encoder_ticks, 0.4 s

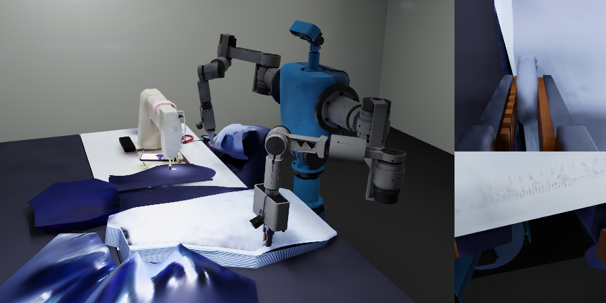R joints 7 34 -115 -77 -98 -106, 279 -347 105, -13 0 -99, -24 -97 3, 68. L joints -3 23 -101 -91 90 -37, 382 472 66, 5 -1 -100, 5 -100 1, 9. Camera 944 1677 822, -32 -88 -34, -94 34 0
2132,2435,738,1172,935,840,68,2010,2308,902,1017,3073,1631,9

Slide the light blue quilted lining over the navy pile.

2132,2435,738,1172,935,840,68,2006,2348,912,1004,3066,1611,0
